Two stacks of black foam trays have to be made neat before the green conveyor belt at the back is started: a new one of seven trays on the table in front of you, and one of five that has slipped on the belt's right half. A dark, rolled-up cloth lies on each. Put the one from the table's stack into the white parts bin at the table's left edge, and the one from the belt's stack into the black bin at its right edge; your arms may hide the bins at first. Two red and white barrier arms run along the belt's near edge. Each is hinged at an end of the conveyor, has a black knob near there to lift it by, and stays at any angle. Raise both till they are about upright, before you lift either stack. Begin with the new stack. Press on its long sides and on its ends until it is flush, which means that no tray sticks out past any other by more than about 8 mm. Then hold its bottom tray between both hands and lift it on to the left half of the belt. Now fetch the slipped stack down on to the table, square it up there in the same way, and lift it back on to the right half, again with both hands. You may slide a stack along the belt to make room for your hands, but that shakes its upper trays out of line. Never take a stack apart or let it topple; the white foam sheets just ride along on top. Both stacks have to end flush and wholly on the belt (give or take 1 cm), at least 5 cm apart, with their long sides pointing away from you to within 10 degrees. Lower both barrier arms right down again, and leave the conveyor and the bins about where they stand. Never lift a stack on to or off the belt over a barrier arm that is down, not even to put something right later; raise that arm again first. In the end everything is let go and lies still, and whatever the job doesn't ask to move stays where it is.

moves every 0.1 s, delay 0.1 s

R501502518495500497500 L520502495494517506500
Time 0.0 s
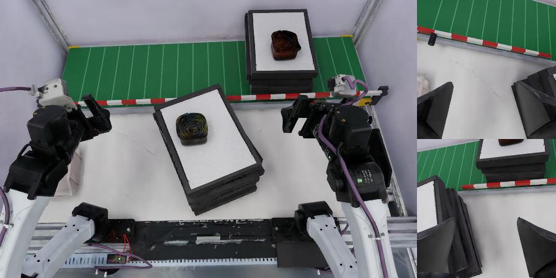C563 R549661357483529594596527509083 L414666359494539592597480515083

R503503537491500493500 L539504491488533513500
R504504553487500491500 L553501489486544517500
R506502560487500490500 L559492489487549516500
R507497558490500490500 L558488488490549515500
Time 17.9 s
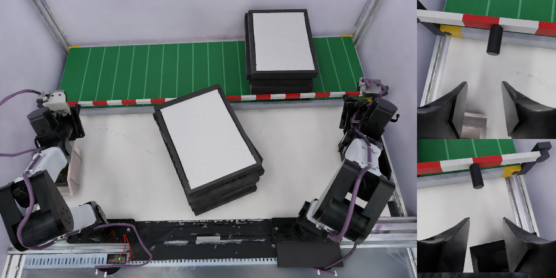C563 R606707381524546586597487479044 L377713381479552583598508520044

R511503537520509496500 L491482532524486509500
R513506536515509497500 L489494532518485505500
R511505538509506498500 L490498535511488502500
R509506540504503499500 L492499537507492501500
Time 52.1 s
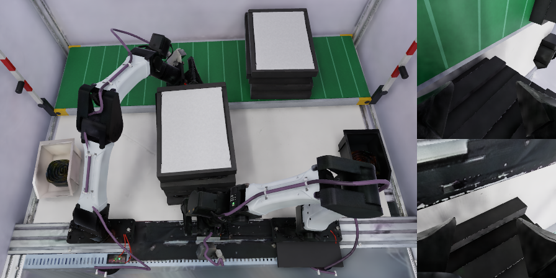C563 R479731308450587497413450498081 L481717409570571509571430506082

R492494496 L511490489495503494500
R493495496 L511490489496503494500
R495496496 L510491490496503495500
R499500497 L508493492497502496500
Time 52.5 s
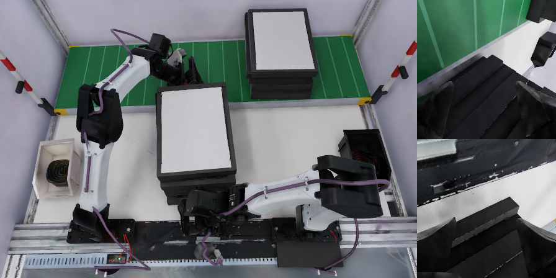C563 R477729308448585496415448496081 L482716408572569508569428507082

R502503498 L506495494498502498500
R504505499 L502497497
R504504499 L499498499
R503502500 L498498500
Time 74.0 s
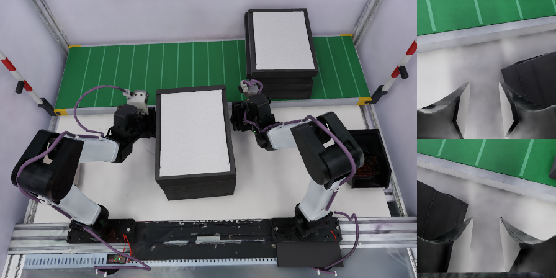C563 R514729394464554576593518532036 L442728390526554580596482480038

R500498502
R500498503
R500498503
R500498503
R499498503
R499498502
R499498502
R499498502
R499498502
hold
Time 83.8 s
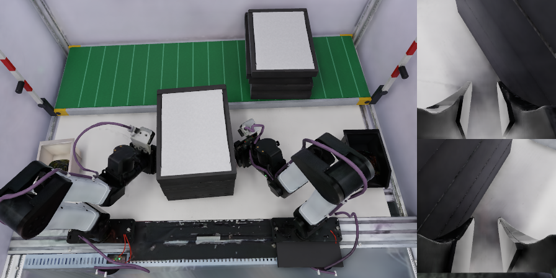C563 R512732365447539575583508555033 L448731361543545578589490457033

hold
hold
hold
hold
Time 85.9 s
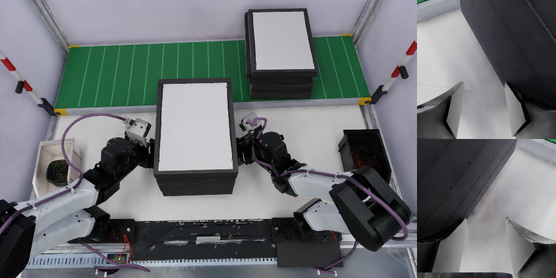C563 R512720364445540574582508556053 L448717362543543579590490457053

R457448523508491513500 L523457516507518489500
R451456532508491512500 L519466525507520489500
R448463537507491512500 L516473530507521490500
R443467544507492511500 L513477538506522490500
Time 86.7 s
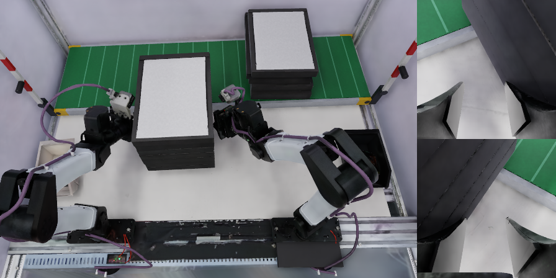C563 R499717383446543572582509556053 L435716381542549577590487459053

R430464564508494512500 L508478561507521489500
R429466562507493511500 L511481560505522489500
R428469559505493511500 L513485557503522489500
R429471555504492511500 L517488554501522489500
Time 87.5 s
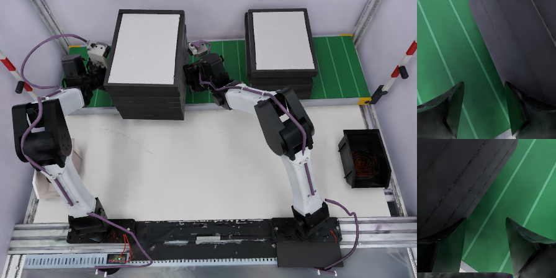C563 R475714429450541576585507552053 L410711431540544580591490460053

R437473529504490512500 L541495529497523488500
R440474520505490512500 L546497521498522488500
R442473515505490513500 L550498516499522488500
R445475506506489513500 L554501507499522489500
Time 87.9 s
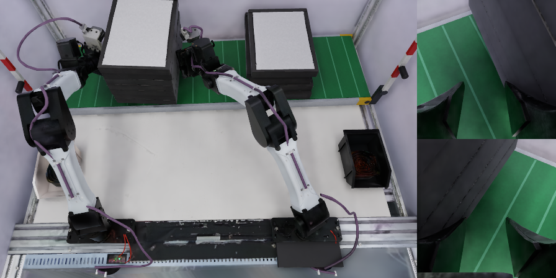C563 R469714443451540578586508550053 L404711446541544580591491459053

R447476500507489514500 L556503503500522489500
R448480492507488514500 L558507496500522489500
R449482488507488514500 L559510492500522489500
R450485486507488513500 L559512489499522489500
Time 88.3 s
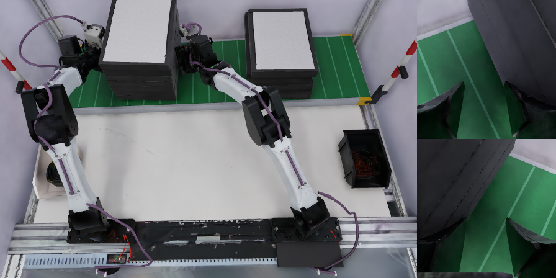C563 R468717448452540578587508549053 L403714450541544580591491459053

R450488485507488512500 L559513488499521489500
R451492485506488511500 L558514487499521489500
R453497483505489510500 L556517486498520490500
R465501489504493508500 L546516488498516492500
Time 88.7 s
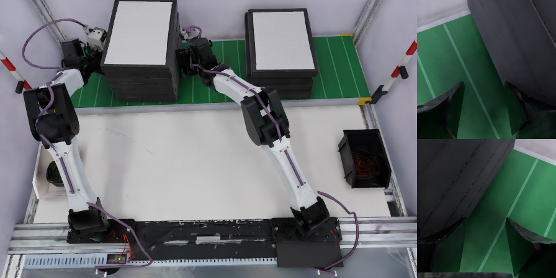C563 R468720448452542577587508549053 L403718450541545579590490459053

R476503494504496505500 L536515490498513494500
R495503504504502503493 L518510493499507496493
R513506513503507500493 L500509496500502499493
R510502512503506501478 L502506496500503498479
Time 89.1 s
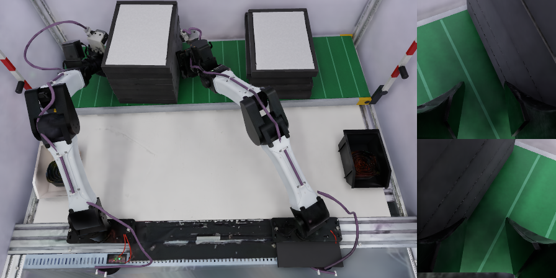C563 R469722448452542577587509549052 L404720450542546578590489458051

R507502508502504501483 L504503496500503498484
R503503505501503501488 L507503496500504498489
R501503504 L507503496500504498500
R500503504 L507503496500504498500
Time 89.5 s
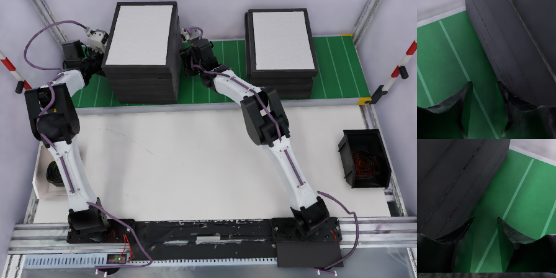C563 R470721449454541579588508547030 L404720450543546578590489457031

R500503504 L507503496500504498500
R500503504 L506503496500504498500
R500503504 L505504497500503498500
R500502504 L504504497
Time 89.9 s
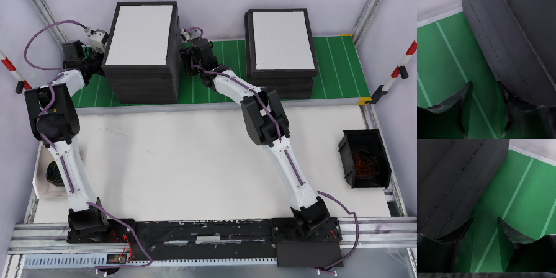C563 R470721449454541579588508547030 L405719450545545577589488456031

R499503503 L502505498
R499503502 L501505498
R498503501 L500504499
L499503499
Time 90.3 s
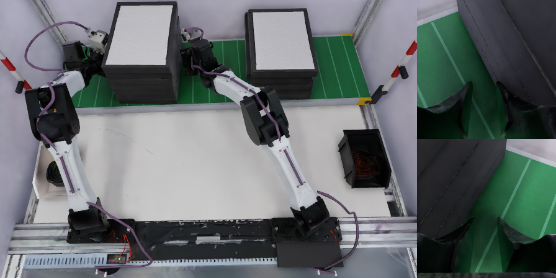C563 R470722450455540580589508546030 L406720449547544577588487454031

R498499500 L499502500
R499498500 L499502500
R499498499
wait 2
R502489494501503501488 L498494497499504500488
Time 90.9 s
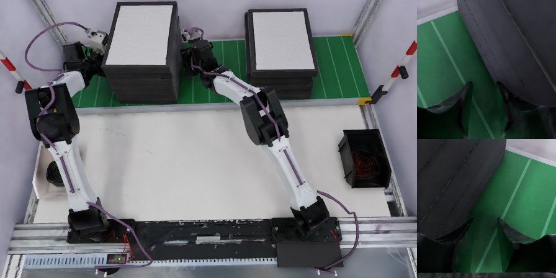C563 R470722450455539580589508545030 L406720449547544577588487454031

R505480489501507501488 L496487493498508500488
R506472478502508501487 L493478487499508500487
R504458468504507502494 L490469483502507500495
R498446455506505504500 L493466468503505501500
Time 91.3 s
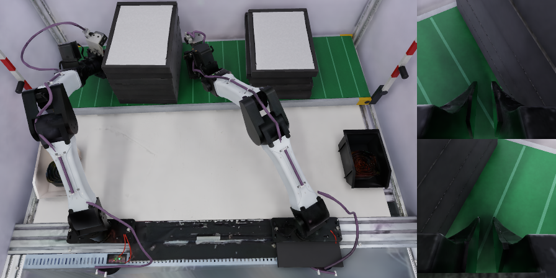C563 R472725449460541582591508541018 L404720448549545574586486451018

R494442447508503506500 L496461454505505501500
R493451436507501506500 L499461437505504501500
R494463427506500504500 L499464431506503501500
R498478422501495502500 L502471427505502501500
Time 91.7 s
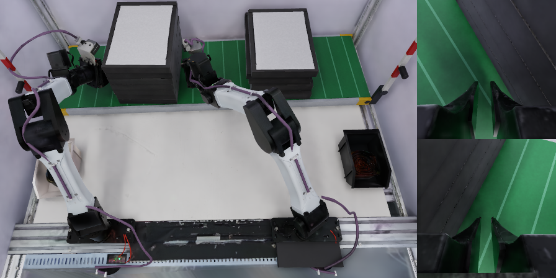C563 R472716430461540583592508539014 L401716431551546572585485449015

R502488420498491500500 L506477426503501500500
R516492428494483498500 L519479435502502500500
R527494435491477497500 L530478443501502500500
R543491449490472496500 L549477460502506501500
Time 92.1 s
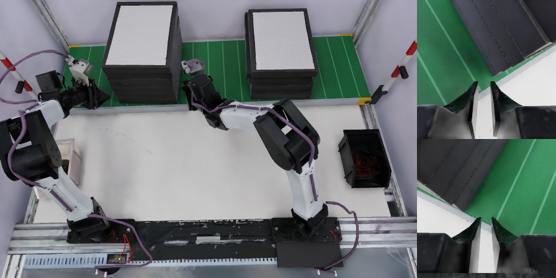C563 R473715406454544577588509547014 L403712408551547573586484451015

R559492460490470494500 L563479471502508502500
R573494470494475492500 L580484484504513504500
R578499472497479492500 L584490491505514505500
R575504469501485493500 L583495498507515506500
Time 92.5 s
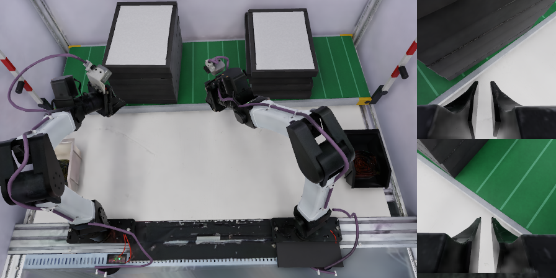C563 R493709400443549566579510561014 L423706398559545567578489439015

R572505471503490495500 L582498501509516507500
R572506474505496498500 L578501504509514507500
R572504479507500501500 L574506506507512507500
R575504483508503503500 L566505511507506507500
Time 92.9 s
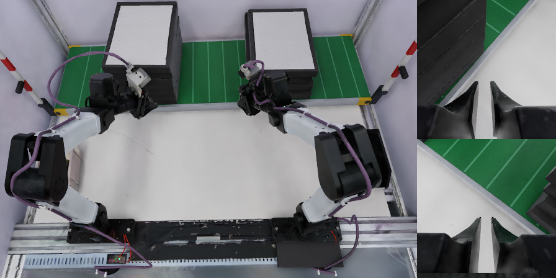C563 R519710396445549567579505561014 L451708395570545556564496423015

R576503486508504504500 L561497518509502505500
R576501489508505505500 L554490524510496503500
R575501488508505505500 L550488528509491501500
R574500488507506505504 L546487533507485498500
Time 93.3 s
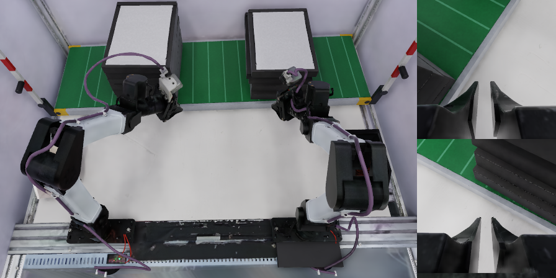C563 R548712395454544577587505549014 L470713396571548551557503418015

R574499489507506505500 L545486536506481496500
R570500497506507506500 L546484539506475492505
R567503505504507507500 L547482540507471488505
R555504523503506507500 L548484539506470486500
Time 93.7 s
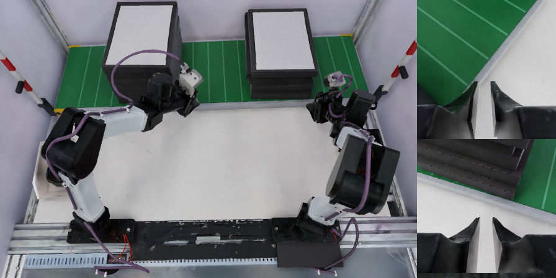C563 R577712394467537587594507533017 L484714403565546561567505426017

R546499537503506506500 L547486539505470485500
R526500552502503506500 L541488544504474486500
R512505559500502506500 L536491547504479488500
R500511563498500505500 L525494554503485492500
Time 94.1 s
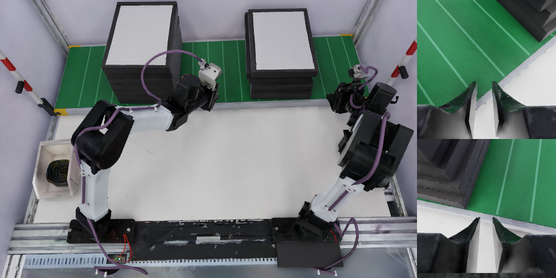C563 R594713407474533591596511524017 L499716412554540574581501441019

R491516564497499505500 L519498558501491495500
R489518561496497503500 L511501562500494497500
R490519558496496502500 L503505565499495499500
R490519550495493501500 L499509560498496500500
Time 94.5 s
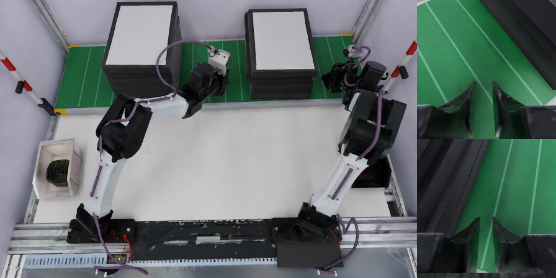C563 R594716430472532591596512526017 L506717430550534580585498447019

R488521544493490500500 L501511553497498501500
R486523535493487500500 L505510541497499501500
R484523529493485499500 L507509534
R484521522494485499500 L507505527499500500500
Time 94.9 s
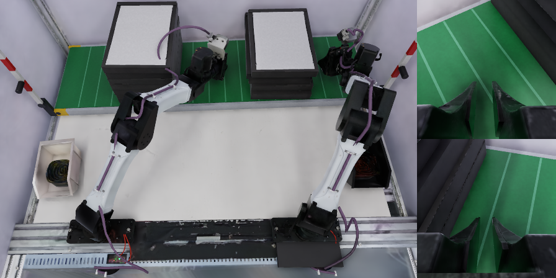C563 R594718448467532589595510531017 L505721448548533581587497450019

R484518520496486498500 L506501525501499500500
R484514509496489499500 L503499516
R484512500496491501500 L501497509
R484511492495493502500 L499496502
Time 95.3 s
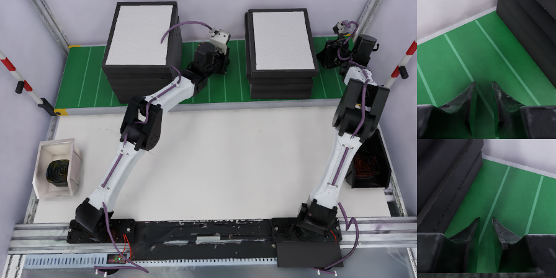C563 R594721456462533587592506538017 L507723455548532582587496450019

R486510492496494502500 L500493502
R487509493496494502500 L500491502
R487509493496494502500 L501491502
R488508494497495502500 L500491502
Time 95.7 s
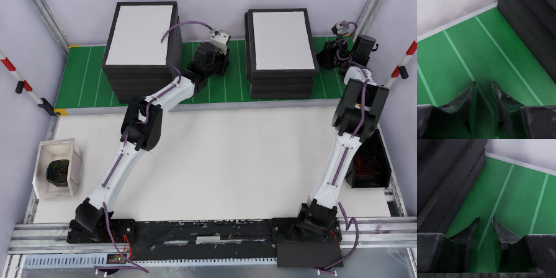C563 R593721456461533586592507539017 L507723455548534581587496450019

R490506496498496501500 L500494502
R494504497
R498503498
R501503499
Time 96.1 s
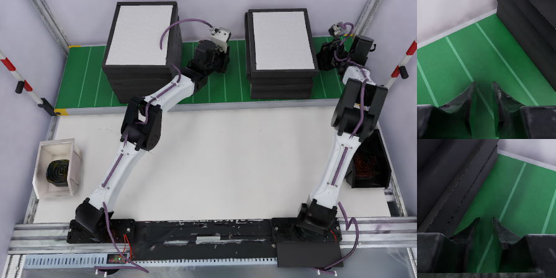C563 R590722455456535583590509544017 L508721456548532581587497450019

R502502499 L500502500
R502502499 L500502500
R502502499
R502501499
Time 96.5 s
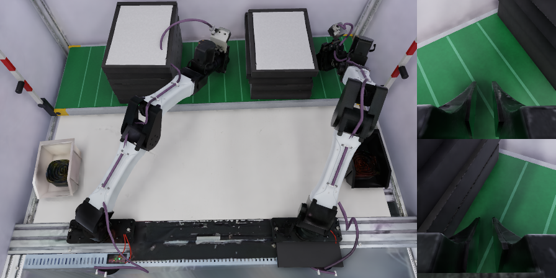C563 R590723454456535583589509544017 L507721456547533582587497451019

R502501500
R502501500
R502502499
R502501500
hold
R494498491501501504500
R486495482502502508500
R482495482502501508500
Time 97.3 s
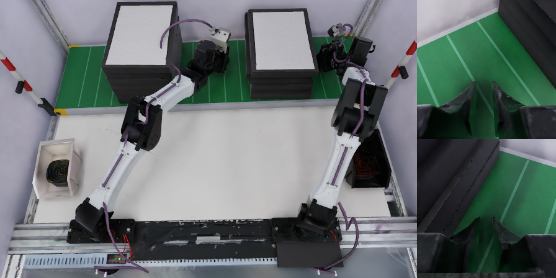C563 R589724454456534583589509544017 L507721456547533582587497451019

R480493485498500507500
R470487493498495507500
R457483495498491508500
R449481494498490508500
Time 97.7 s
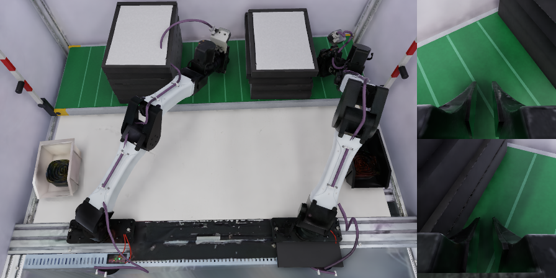C563 R587724450455531584589512543017 L507721456547533582587497451019

R446479495498491506500
R450479495499494505500
R450479496500495504500
R450479497501496503500
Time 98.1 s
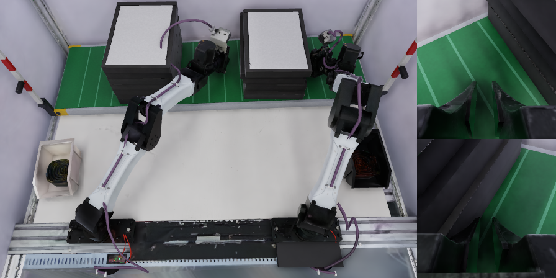C563 R577724449450531581587516547017 L507721456547533582587497451019

R451480497501496502500
R463480499501497501500
R473481499
R496486501501503499500
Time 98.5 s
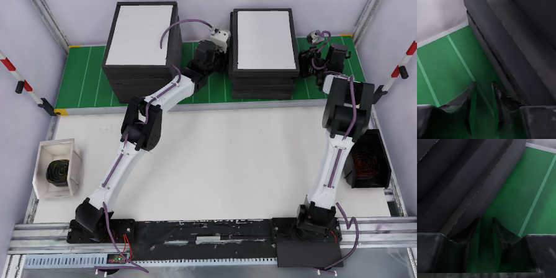C563 R568724448449531580586517549017 L507721456547533582587497451019

R510491502501507497500
R516495500499507496500
R521500498498507496500
R527497510498507494500
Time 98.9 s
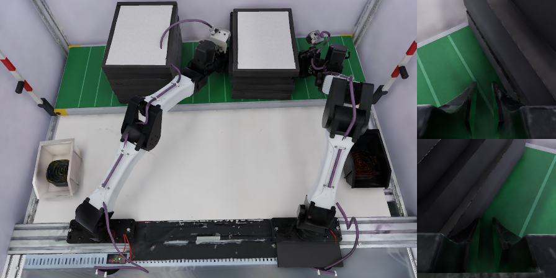C563 R567724448449531580586516549017 L507721456547533582587497451019

R532494521499507491500
R531494521499507491500
R523495515500505494500
R512500504499503496500
